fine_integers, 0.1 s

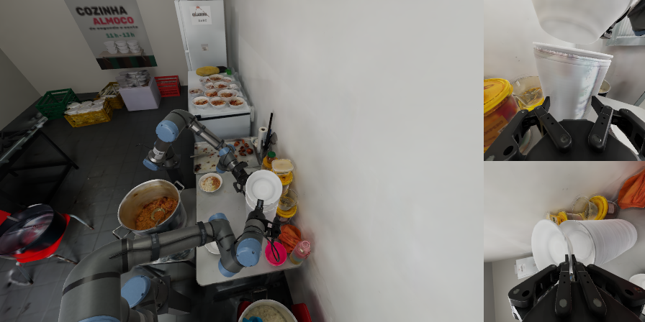R 589 -257 391, 37 80 -47, -21 -42 -88, 8. L 589 -111 262, 43 -85 -32, -89 -45 1, 87. Camera 430 -664 1149, 11 67 -73, 99 -17 0
58945,-25661,39052,-20217,4522,-2564,766,58872,-11140,26166,18316,-11218,13114,8724

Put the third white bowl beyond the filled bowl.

58856,-25855,40356,-20197,4497,-2616,777,58871,-11144,26180,18308,-11222,13111,8711
